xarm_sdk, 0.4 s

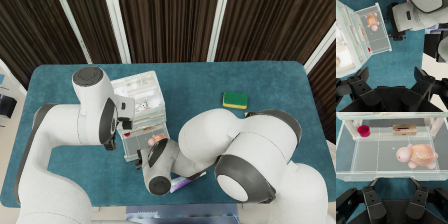R 342 162 23, 55 18 -81, 30 -95 0, 55. L 327 259 303, -2 1 -100, -100 -3 2, 85. Camera -15 56 1129, 46 3 -89, 2 -100 -2
right.set_servo_cartesian([341.5, 162.2, 23.3, 180.0, -35.5, 17.7])
right.set_gripper_position(551)
left.set_servo_cartesian([327.3, 259.3, 303.1, 178.9, 0.7, -88.5])
left.set_gripper_position(849)

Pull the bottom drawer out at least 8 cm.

right.set_servo_cartesian([329.7, 157.9, 27.2, 180.1, -37.0, 17.7])
right.set_gripper_position(617)
